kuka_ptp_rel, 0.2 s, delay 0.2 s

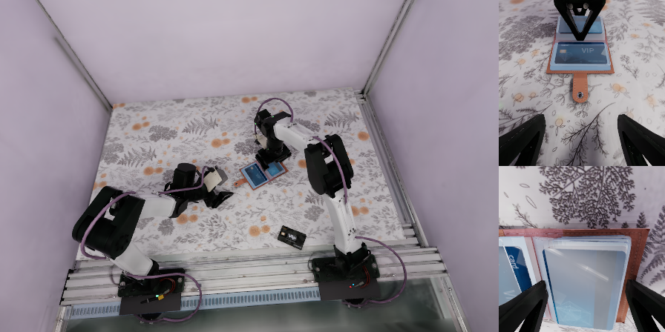R joints 26 131 104 -63 -1 -3, 394 -116 16, -2 1 -100, 46 -89 -2, 73. L joints -26 97 31 26 31 23, 300 65 41, 37 -75 -55, -89 -45 1, 70. Camera -119 -12 912, 50 -1 -87, -7 -100 -2

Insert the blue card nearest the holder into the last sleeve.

R: PTP_REL {A1 0.02, A2 -0.21, A3 1.29, A4 -1.45, A5 0.01, A6 0.02}
R: GRIP(74.3)
L: GRIP(69.9)
